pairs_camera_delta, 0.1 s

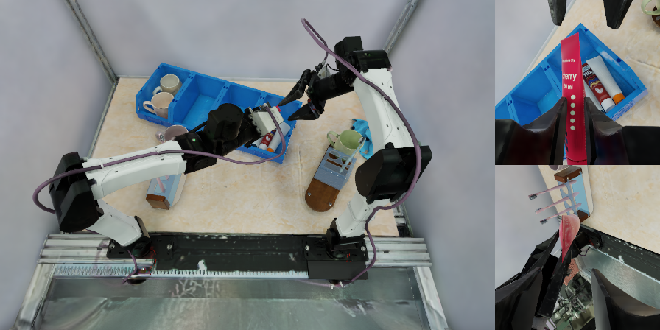R 113 -156 741, -75 16 64, 57 65 50, 49. L 38 -123 758, 68 -46 57, 52 85 8, 16. Camera 874, 2 -49 -87

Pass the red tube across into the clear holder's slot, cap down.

R: position x=-29 y=-9 z=+28 rotation rx=+1.4 ry=+1.6 rz=-1.4 grip=-6 | L: grip=-16
